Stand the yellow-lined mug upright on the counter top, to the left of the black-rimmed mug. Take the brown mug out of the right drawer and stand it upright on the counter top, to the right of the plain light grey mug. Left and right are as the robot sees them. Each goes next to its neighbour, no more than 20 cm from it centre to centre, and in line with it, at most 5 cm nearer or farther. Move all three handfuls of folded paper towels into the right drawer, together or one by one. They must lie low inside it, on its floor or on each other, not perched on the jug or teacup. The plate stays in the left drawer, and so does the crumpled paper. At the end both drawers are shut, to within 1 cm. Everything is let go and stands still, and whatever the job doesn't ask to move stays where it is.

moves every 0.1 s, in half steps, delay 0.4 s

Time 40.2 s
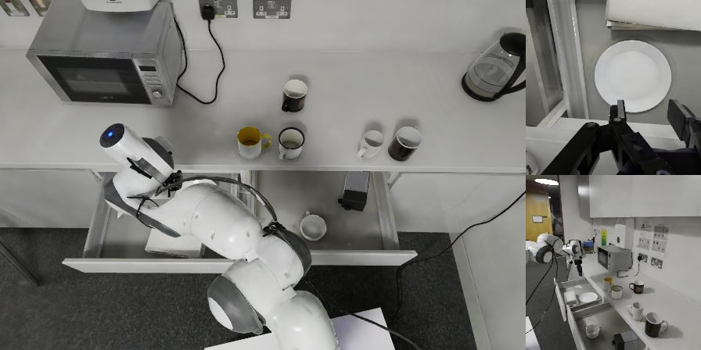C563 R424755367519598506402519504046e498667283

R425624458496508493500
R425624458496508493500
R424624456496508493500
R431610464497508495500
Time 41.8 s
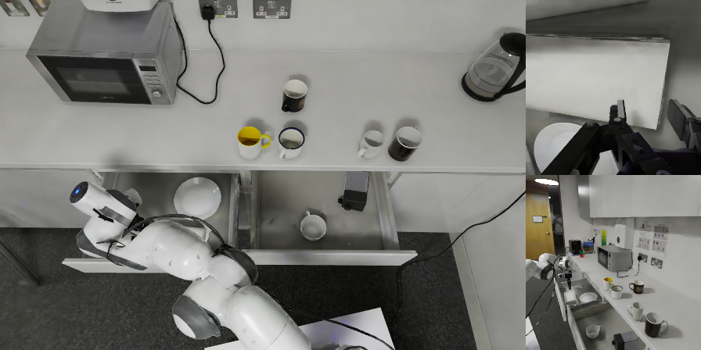C563 R400797346530595497405530510046e475703282

R503496501
hold
hold
hold
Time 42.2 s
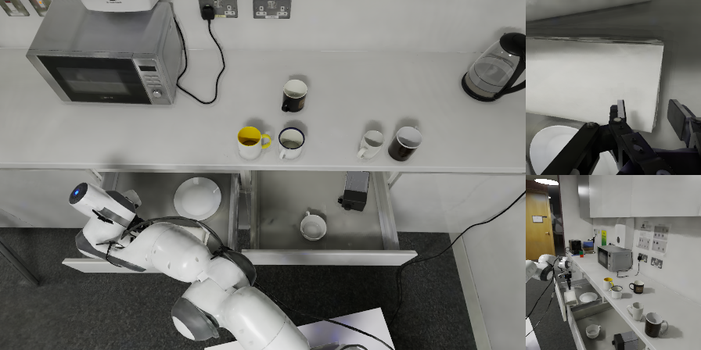C563 R398798346529596497405529510046e474704281

hold
hold
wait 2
R503520494500502500500
R503540489500504500500
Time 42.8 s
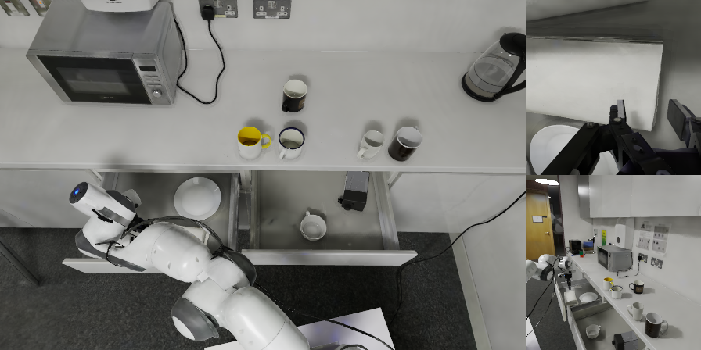C563 R398798346529596497405529510046e474705281

R502546487
R496548493
R492544498504504502500
R488538502505504504500
R487528505505504504500
R485520506505506504500
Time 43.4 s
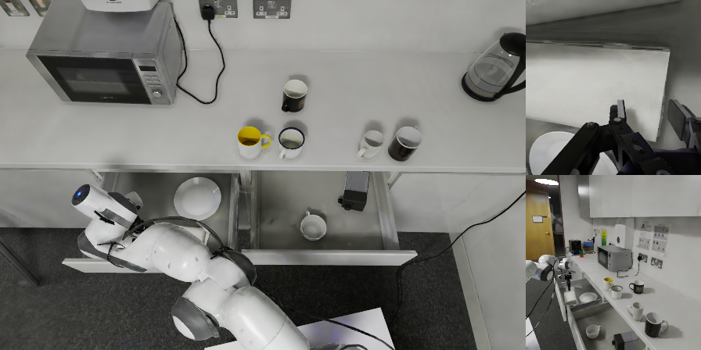C563 R400802344531595495405531509046e474705281

R483514507505506504460
R482512508506504506460
R482512508507504505460
R483514507506504503466
